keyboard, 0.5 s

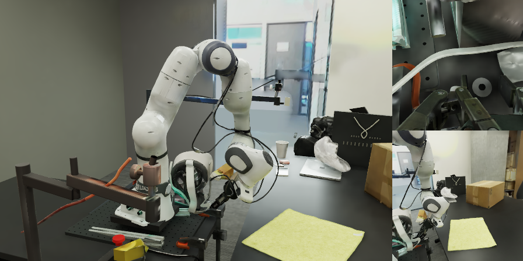R 72 600 1223, -59 74 32, 48 0 88, 40. Camera 613, 0 21 98, 100 0 0

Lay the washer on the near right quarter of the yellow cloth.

> r2 x40
